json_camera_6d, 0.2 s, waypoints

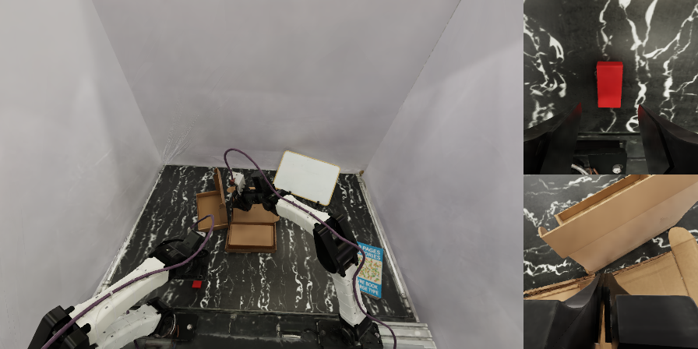R -118 123 895, -86 11 49, 30 -69 66, 3. L -242 367 781, -2 41 91, 100 5 0, 57. Camera 887, 3 -68 -73
{"right": {"position": [-0.118, 0.123, 0.895], "rotation": [-0.410, -0.721, -0.559, 0.297, -0.685, 0.665], "gripper": 0.003}, "left": {"position": [-0.242, 0.367, 0.781], "rotation": [0.048, -0.912, 0.408, 0.999, 0.050, -0.004], "gripper": 0.057}}

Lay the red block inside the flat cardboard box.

{"right": {"position": [-0.118, 0.123, 0.895], "rotation": [-0.411, -0.721, -0.558, 0.297, -0.685, 0.666], "gripper": 0.001}, "left": {"position": [-0.241, 0.375, 0.795], "rotation": [0.060, -0.918, 0.393, 0.998, 0.056, -0.021], "gripper": 0.058}}
